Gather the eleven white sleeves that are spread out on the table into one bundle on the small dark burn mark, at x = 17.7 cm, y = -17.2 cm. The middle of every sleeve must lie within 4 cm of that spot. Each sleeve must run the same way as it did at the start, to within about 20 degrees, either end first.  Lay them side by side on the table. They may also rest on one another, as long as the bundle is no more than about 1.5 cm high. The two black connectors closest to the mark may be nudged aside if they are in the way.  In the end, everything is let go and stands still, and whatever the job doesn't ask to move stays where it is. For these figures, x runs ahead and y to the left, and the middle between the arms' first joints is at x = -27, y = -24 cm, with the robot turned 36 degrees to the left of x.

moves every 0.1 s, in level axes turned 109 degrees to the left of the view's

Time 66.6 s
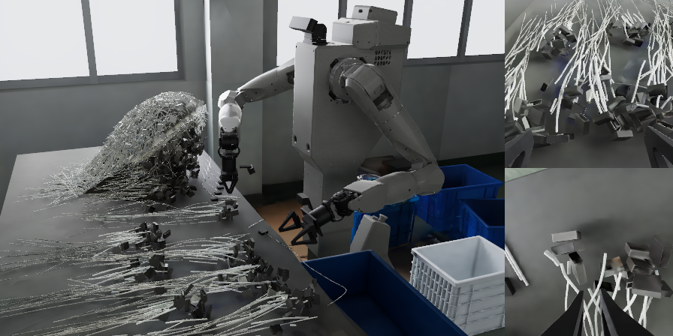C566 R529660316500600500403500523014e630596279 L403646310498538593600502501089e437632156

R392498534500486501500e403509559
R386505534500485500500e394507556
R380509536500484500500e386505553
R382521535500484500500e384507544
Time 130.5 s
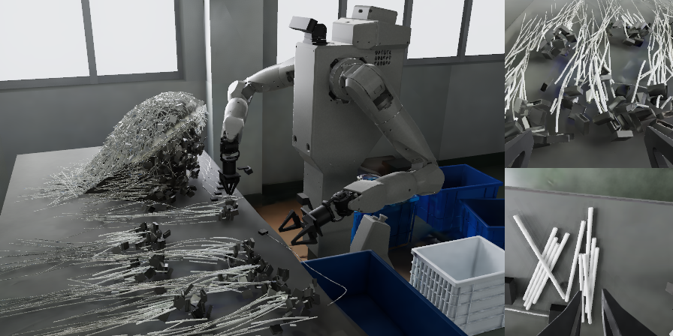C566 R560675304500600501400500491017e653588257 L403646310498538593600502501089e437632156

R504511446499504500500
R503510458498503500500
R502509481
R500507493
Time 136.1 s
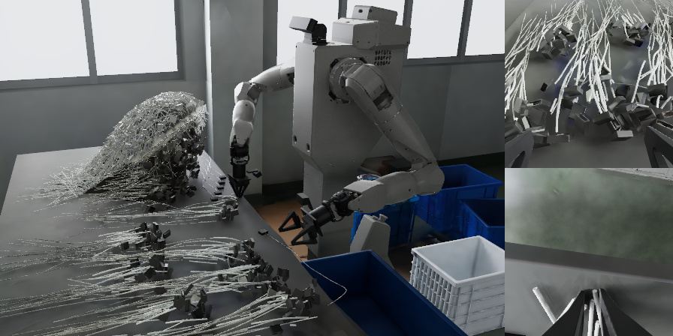C566 R566681294502600500401502485013e656589249 L403646310498538593600502501089e437632156

R492484505500500502518
R489484510500500502518
R485488519500501502526
R481491527500501503517
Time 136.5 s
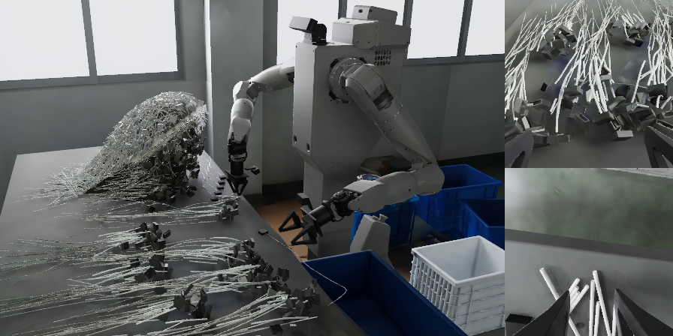C566 R565677298502600500401502487041e656589251 L403646310498538593600502501089e437632156

R479497528500500503519
R480500524500500502511
R484503515500500502506
R486504508e491511505
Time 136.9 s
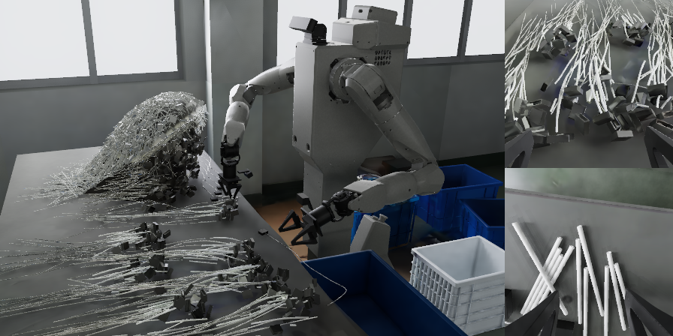C566 R561678306502600500401502488055e651592257 L403646310498538593600502501089e437632156

R489502502e495508501
R491502499
R492501497
R493500496
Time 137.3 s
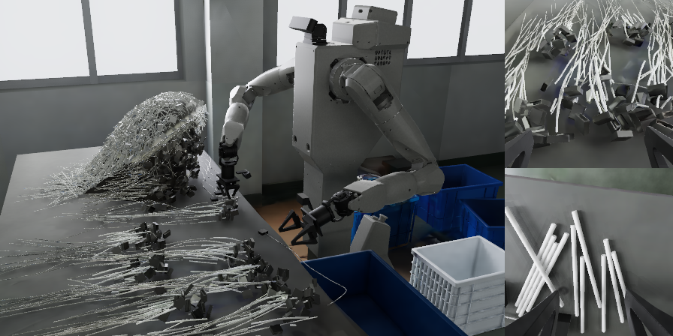C566 R561679308502600501401502488055e650593257 L403646310498538593600502501089e437632156

R493499497
R493498498
R495499498
R496499499
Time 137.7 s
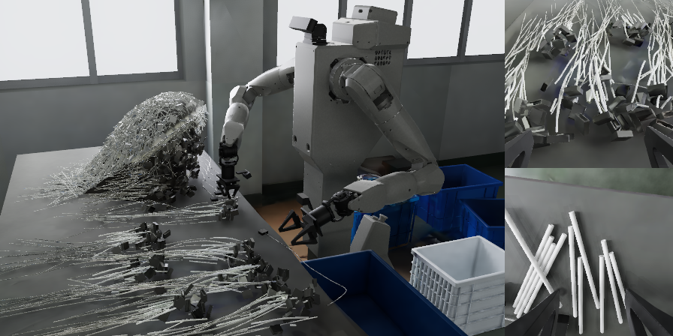C566 R560679308501600501401501488055e650593257 L403646310498538593600502501089e437632156

R497499499
R498499499
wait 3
R498503500
R497505500
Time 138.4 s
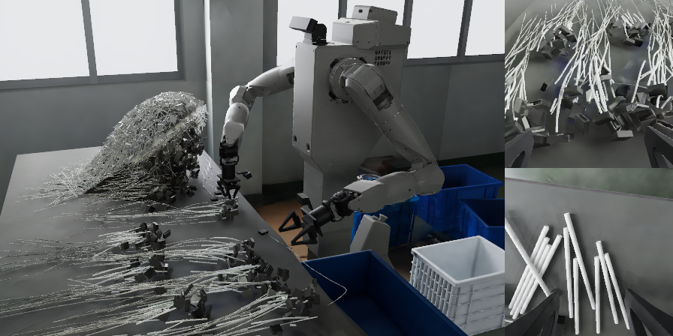C566 R559679308500600501401500488055e650593257 L403646310498538593600502501089e437632156

R497506500
R499506500
R501506500
R501505500
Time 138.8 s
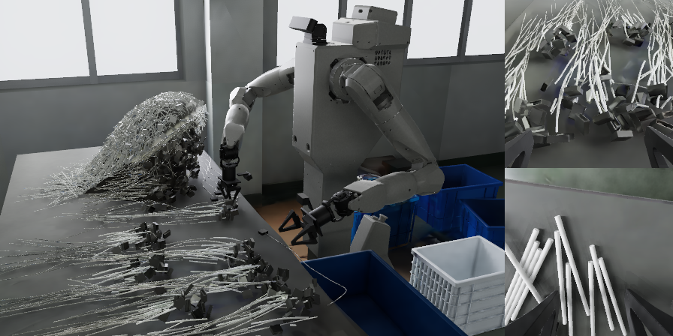C566 R558680307500600501401500487055e649594257 L403646310498538593600502501089e437632156

R501503500
R501502500
R502502501500500500495
R503502501500500500495
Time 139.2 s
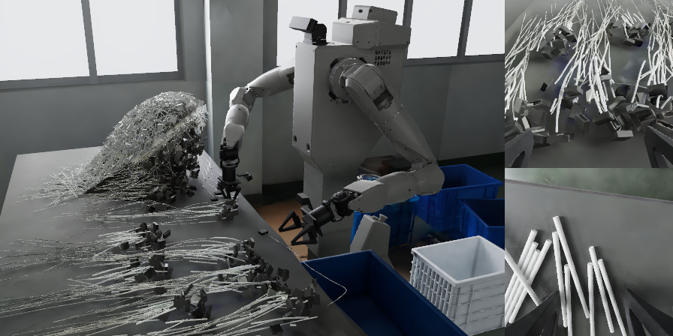C566 R558681308499600501401500487052e649595257 L403646310498538593600502501089e437632156

R505501501500500499491
R504500500500500500494
R504500500500500500491
R505500501500500500494
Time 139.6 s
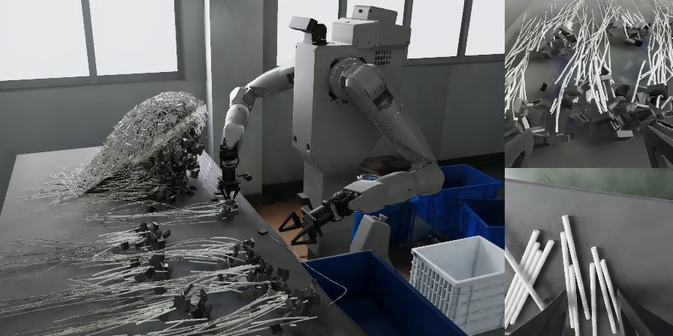C566 R558681308499600501401499487039e649594257 L403646310498538593600502501089e437632156

R505500501500500500491
R503500501500500500494
R503500501
R502500501
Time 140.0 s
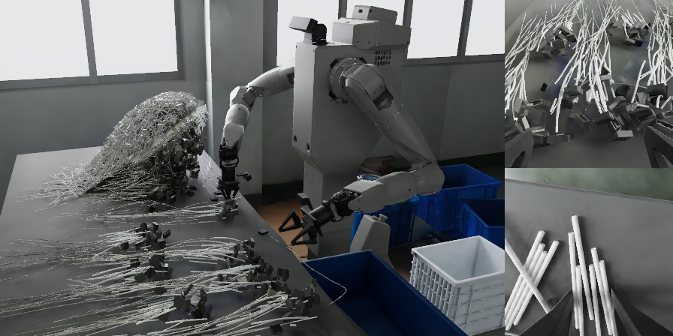C566 R559681308499600500401499487032e650594256 L403646310498538593600502501089e437632156

R502500501500500499493
R502500501500500499493
hold
hold
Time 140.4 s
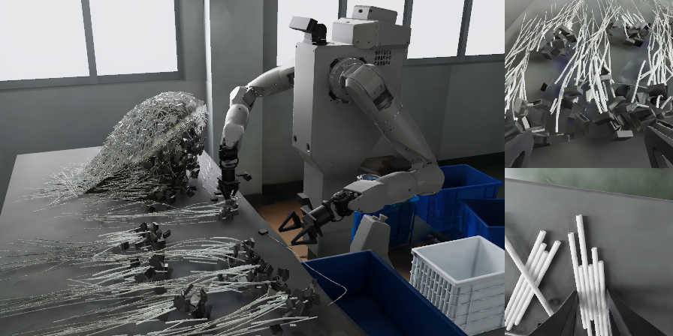C566 R559681308499600500401499487024e650594257 L403646310498538593600502501089e437632156

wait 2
R500500501
R500500502
R500500502
R500500503
R501500502
R502500502
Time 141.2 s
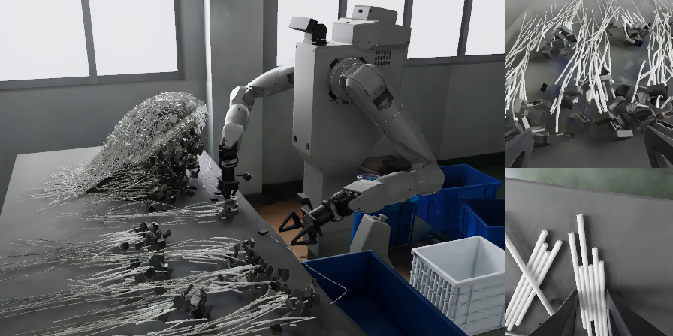C566 R560681308500600500401500487024e650594257 L403646310498538593600502501089e437632156

R501500502
R501500502
hold
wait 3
R501499501
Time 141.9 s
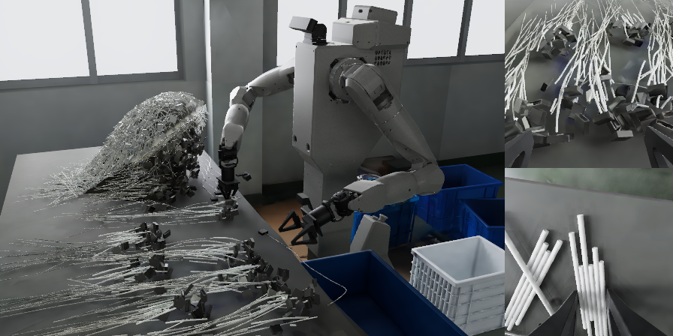C566 R560681308500600499401500487024e650594257 L403646310498538593600502501089e437632156

R501499500501501500500
R502499500501503500500
R501500499500503501500
R500499498499503501500
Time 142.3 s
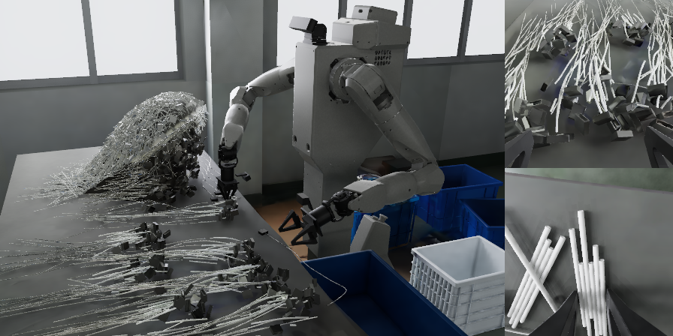C566 R560681309500600501401500489024e650594257 L403646310498538593600502501089e437632156

R501500497499503501500
R501500496
R501500496
R501500497
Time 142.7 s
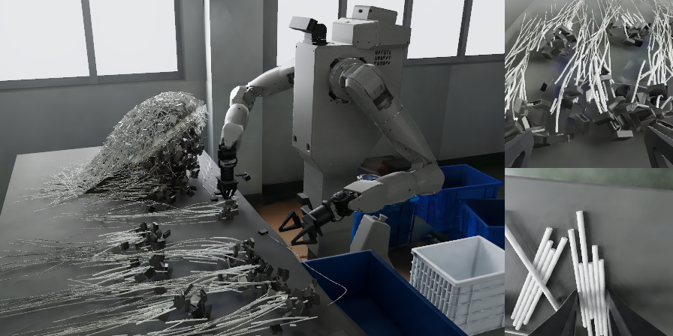C566 R561681309500600501400500491024e650594256 L403646310498538593600502501089e437632156

R500500497
R499500496
R499500496
R499500497
R499500497
R499500498
R499500498
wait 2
R499499500
hold
R499499500500501500507
R499499500500500500507
